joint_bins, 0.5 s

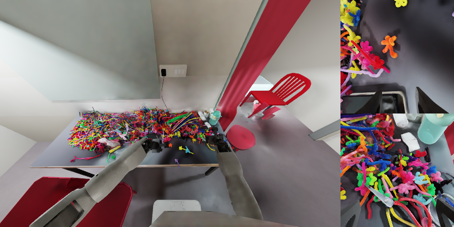R joints 7 -9 -1 97 0 -40 0, 586 -297 154, 77 -9 -63, 0 -99 14, 89. L joints 11 41 -41 -98 -22 23 47, 505 140 128, 31 -40 -87, -95 -2 -33, 38. Torso joints -135. Base. Camera 157 61 899, 69 1 -73, 0 -100 -1

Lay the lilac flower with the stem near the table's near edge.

128 128 128 128 128 128 128 253 173 121 77 139 93 78 187 110 128 128 128 128
